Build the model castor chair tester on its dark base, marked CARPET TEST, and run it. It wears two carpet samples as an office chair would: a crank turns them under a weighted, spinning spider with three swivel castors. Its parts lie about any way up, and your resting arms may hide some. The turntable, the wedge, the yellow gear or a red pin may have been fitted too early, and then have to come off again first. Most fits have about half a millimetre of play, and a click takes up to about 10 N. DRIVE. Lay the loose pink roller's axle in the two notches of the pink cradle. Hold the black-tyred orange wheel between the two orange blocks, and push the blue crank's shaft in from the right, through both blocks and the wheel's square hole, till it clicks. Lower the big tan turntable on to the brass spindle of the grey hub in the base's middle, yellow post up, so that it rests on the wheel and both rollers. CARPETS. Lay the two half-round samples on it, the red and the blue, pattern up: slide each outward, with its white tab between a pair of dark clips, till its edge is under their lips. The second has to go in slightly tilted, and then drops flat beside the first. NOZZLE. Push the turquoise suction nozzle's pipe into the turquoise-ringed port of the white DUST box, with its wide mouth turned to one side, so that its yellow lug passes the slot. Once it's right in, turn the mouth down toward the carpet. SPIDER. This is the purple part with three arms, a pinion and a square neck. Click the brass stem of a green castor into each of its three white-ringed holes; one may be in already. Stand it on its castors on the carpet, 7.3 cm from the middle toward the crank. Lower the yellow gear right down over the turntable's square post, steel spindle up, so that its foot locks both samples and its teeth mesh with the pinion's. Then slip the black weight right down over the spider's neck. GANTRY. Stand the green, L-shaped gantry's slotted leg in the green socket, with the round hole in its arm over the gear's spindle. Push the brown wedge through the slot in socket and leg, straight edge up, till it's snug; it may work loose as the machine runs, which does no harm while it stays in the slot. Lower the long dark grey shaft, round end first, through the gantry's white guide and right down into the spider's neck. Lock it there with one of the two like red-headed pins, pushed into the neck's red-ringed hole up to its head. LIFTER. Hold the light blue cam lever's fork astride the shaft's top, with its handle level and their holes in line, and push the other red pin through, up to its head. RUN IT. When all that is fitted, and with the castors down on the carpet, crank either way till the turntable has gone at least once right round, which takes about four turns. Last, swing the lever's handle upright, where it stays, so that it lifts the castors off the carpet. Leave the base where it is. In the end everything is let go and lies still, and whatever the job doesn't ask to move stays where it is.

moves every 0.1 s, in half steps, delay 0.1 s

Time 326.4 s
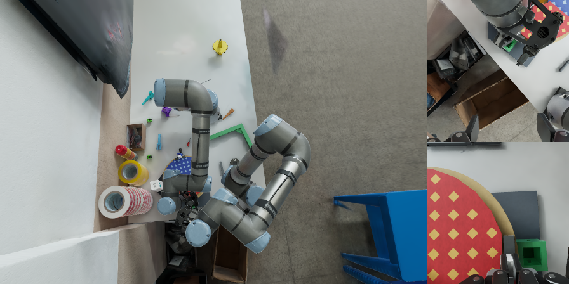C574 R475830258524596513529506404009 L495762230500600501557499582066

R501508498
R499504496
R499502496
R500502494
R500500492
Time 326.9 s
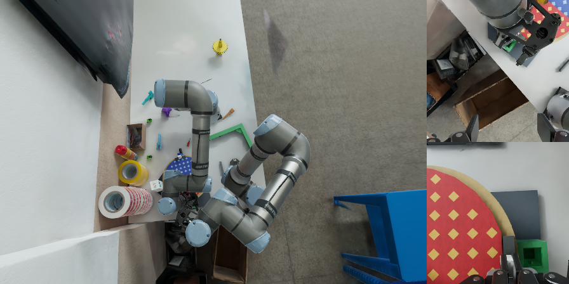C574 R475831258524596513529506404009 L495762230500600501557499582066

R502498492
R502498492
R502498492498500499491
R502498492
R500498492
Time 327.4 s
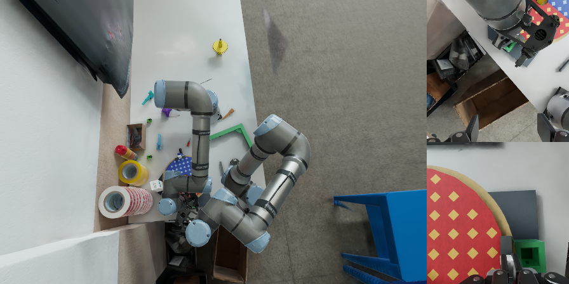C574 R475831257524596513529506404009 L495762230500600501557499582066

R502498492496500499491
R500498494
R501500496494500498491
R501500498492500498491
R500500500492500498491
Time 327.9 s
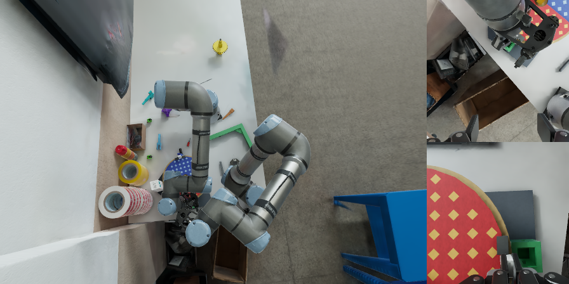C574 R476831256524596512529504404009 L495762230500600501557499582066

R498496499492500498491
R498496499492500498491
hold
hold
hold
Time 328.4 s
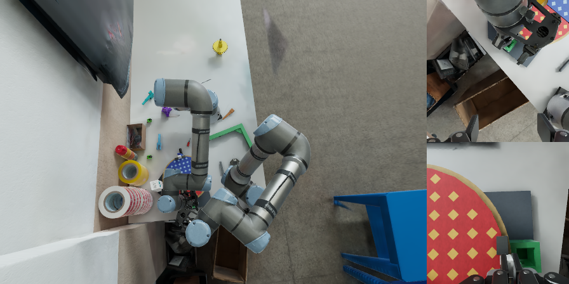C574 R476832256525596508529501404009 L495762230500600501557499582066

hold
hold
R498498499500500500514
R498498499500500500514
R498498499500500500514
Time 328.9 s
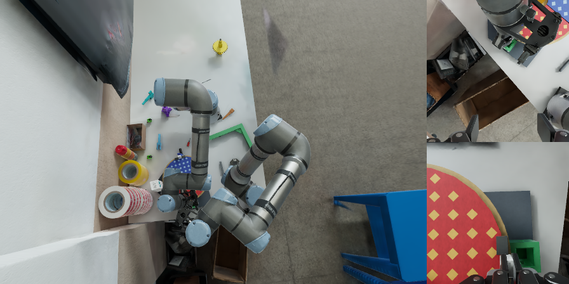C574 R476832256526596508529500404009 L495762230500600501557499582066

R498498499500500500514
R498498499500500500513
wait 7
R498486499
R494474500
R484438497
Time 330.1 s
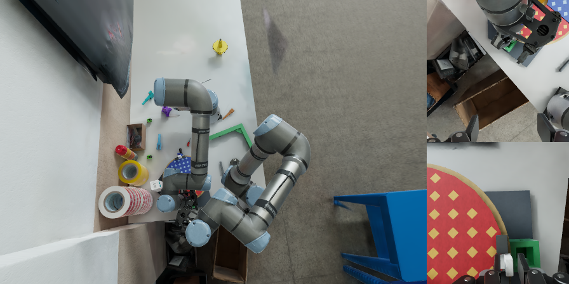C574 R475831256526596508529500404023 L495762230500600501557499582066

R477408495
R479418493
R485438495
R490462497
R494480498
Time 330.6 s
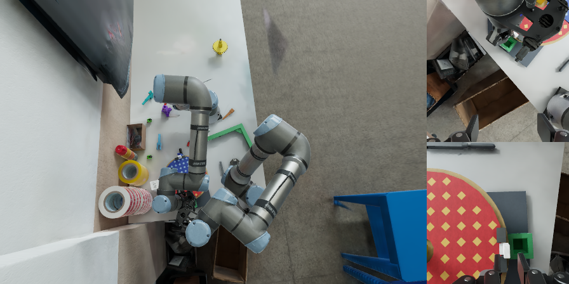C574 R473821255526596508529500404023 L495762230500600501557499582066

R498490499
R498494499
hold
hold
hold
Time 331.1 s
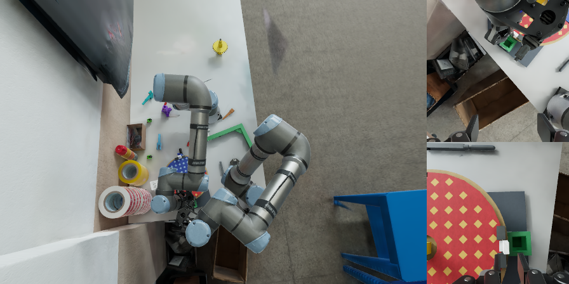C574 R472819255526596508529500404023 L495762230500600501557499582066

hold
hold
hold
R501504503
R501504503
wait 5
R497494510499502502520
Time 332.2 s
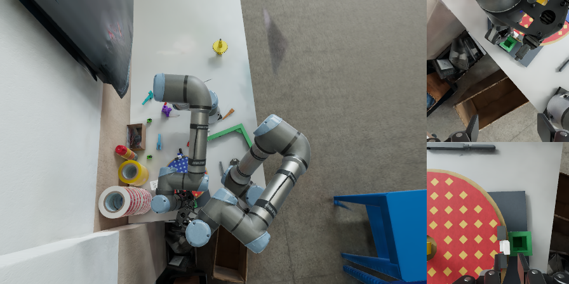C574 R472819255526596508529500404023 L495762230500600501557499582066

R492490520499504502520
R487488529497504503520
R484484537497506503520
R481484540497506503512
R480484542497506503500
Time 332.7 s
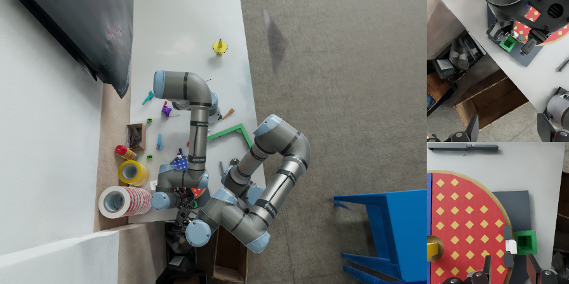C574 R471818258525597507527500404043 L495762230500600501557499582066

R480484544497506503500
R480484542497506503500
R480484542497508503500
R480484542499508504500
R480484542499508504500
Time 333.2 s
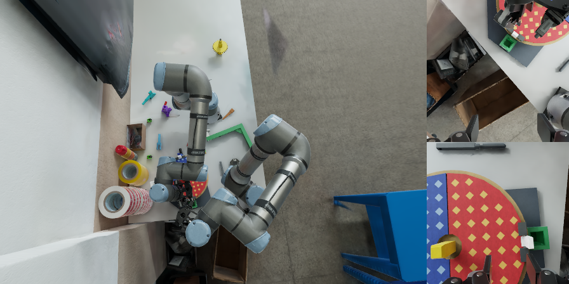C574 R469816265523597504524499403042 L495762230500600501557499582066

R480484544499508504500
R480486544497506503500
R480486544497506503500
R480486544497506503500
R480486542497506503500
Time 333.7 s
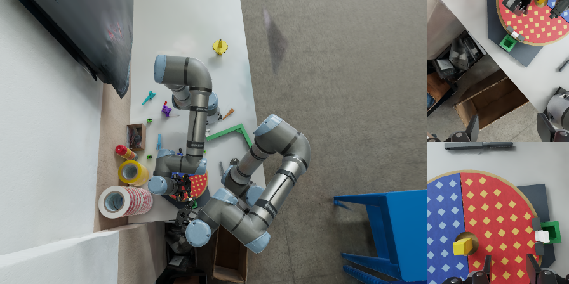C574 R466814271522598503521498402042 L495762230500600501557499582066

R480486542499506504500
R480486542499508504500
R480486544499508504500
R479488546499508504500
R479488546499508504500
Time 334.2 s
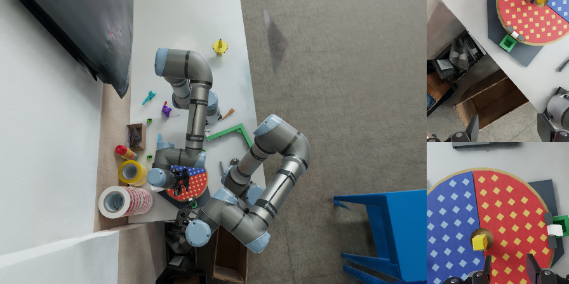C574 R463812277520598501518497402042 L495762230500600501557499582066

R479488546499508504500
R479488546499506504500
R480488544499506504500
R480490544499506504500
R480490544499506504500
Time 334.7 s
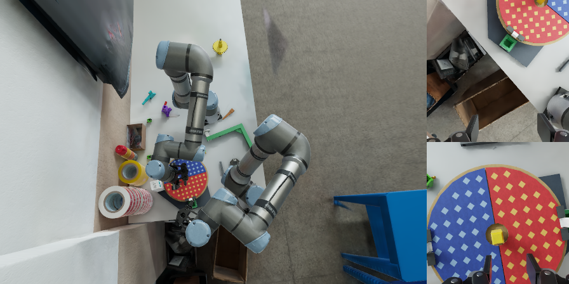C574 R461810284518598500514497401042 L495762230500600501557499582066

R480490544499508504500
R480490544499508504500
R479490546499508504500
R479490546499508504500
R479490546498508506500
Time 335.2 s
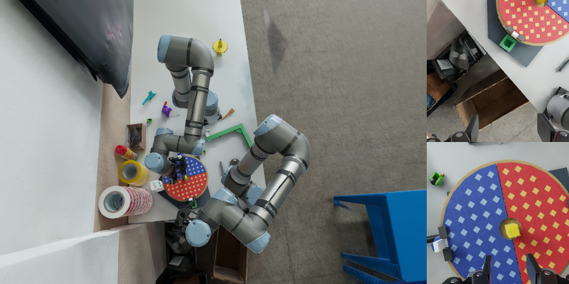C574 R458808290516599498511497401042 L495762230500600501557499582066

R482490545499506504500
R482492545499506504500
R482492545499506504500
R479492546499508504500
R479494546499508504500
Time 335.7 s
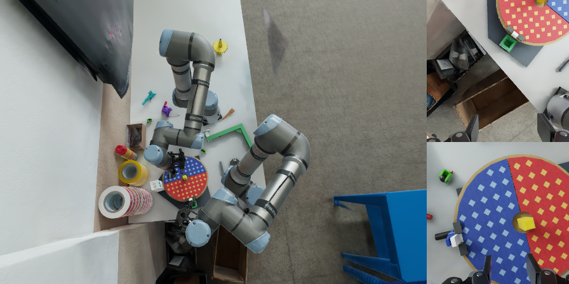C574 R455807297514599497507496400042 L495762230500600501557499582066

R479494546499508504500
R479494546499508504500
R479494546499508504500
R482494545499506504500
R481494547499506504500
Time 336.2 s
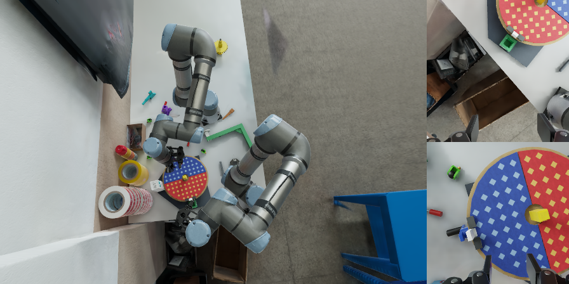C574 R452806304512599496503495400042 L495762230500600501557499582066

R481494547501506504500
R479494546501508504500
R479494546501508504500
R479496546501508504500
R479496548499508504500
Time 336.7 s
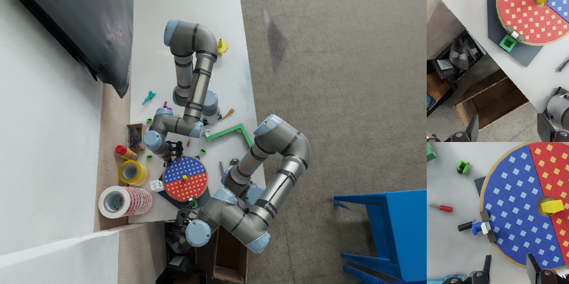C574 R450805310510599495500495400042 L495762230500600501557499582066

R481496548498508506500
R481496547499506504500
R481496547501506504500
R482496545501506504500
R479498546501508504500
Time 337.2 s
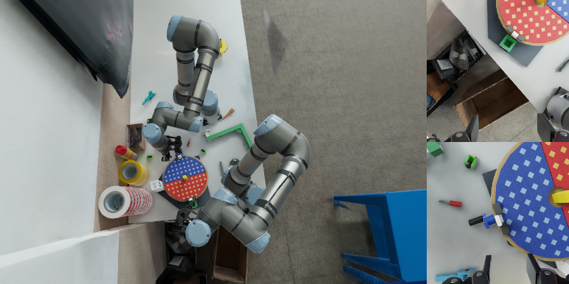C574 R447804317507600495497495400042 L495762230500600501557499582066

R479498546501508504500
R479498548501508504500
R481498548501508504500
R481498548501508504500
R482498545499508504500
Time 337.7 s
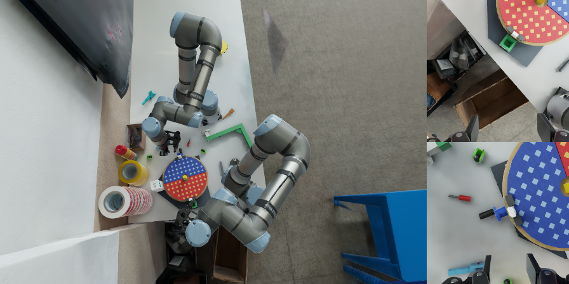C574 R444804324505600495493495400042 L495762230500600501557499582066

R482500545499508504500
R482500545501506504500
R479500546501506504500
R479500548501506504500
R479502548501508504500
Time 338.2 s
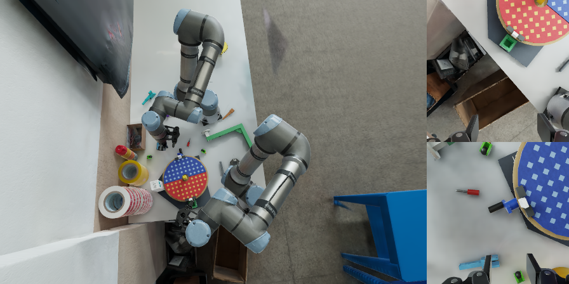C574 R441804331502600494489495401042 L495762230500600501557499582066

R481502548501508504500
R481502548501508504500
R481502547501508504500
R482502545501506504500
R482502545501506504500
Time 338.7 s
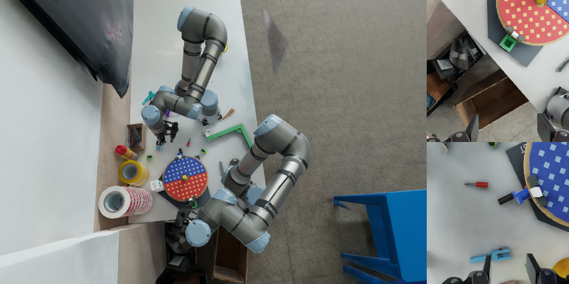C574 R439804338500600495486495401042 L495762230500600501557499582066

R481502547501506504500
R481502547501508504500
R481504548501508504500
R481504548501508504500
R481504548501508504500
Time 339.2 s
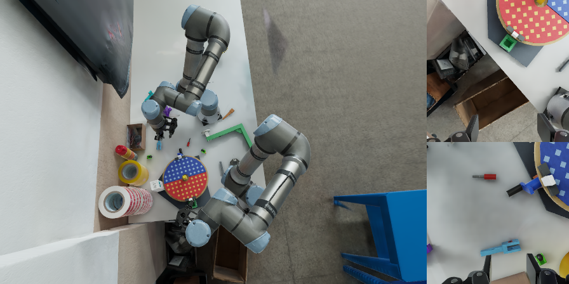C574 R436804344497600495482494402042 L495762230500600501557499582066

R481504547501506503500
R481504547501506503500
R481504547501506503500
R481506547503508505500
R481506547503508505500
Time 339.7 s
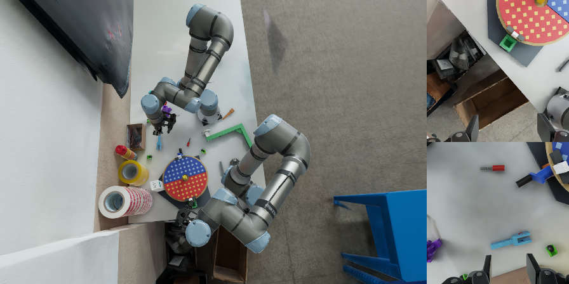C574 R433805351495600495479495402042 L495762230500600501557499582066

R481506547503508505500
R481506547501508504500
R481506547501508504500
R482506545501506503500
R480506544501506503500
